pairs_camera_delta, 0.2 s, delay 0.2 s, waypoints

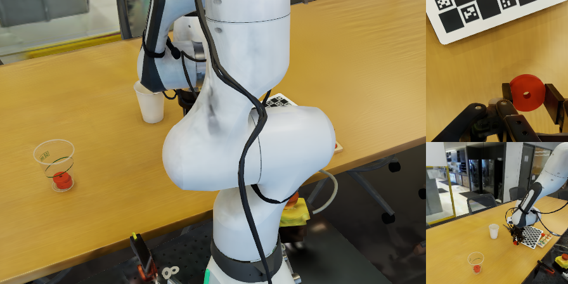R -48 -7 1256, -1 78 63, 29 60 -74, 37. Camera 832, -1 -78 -62

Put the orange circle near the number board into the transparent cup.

position x=-122 y=-23 z=-81 rotation rx=-0.6 ry=+18.3 rz=+13.9 grip=-37
